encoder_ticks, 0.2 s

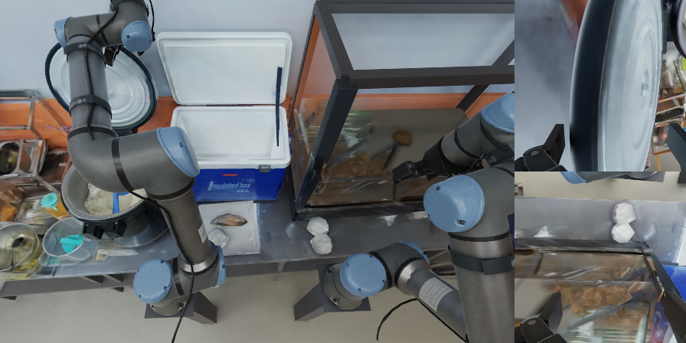R joints -75 -43 -102 -115 88 189, 189 -400 628, 18 1 -98, -10 100 0, 87. L joints -75 -111 -58 -79 117 120, 695 484 649, 20 52 -83, -97 20 -10, 88. Camera -164 24 1234, 54 -3 -84, -3 -100 2
1197,1561,884,742,3049,4197,87,1194,784,1390,1144,3380,3408,88

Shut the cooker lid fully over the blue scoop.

1197,1561,884,742,3049,4197,87,1195,791,1381,1149,3379,3409,88
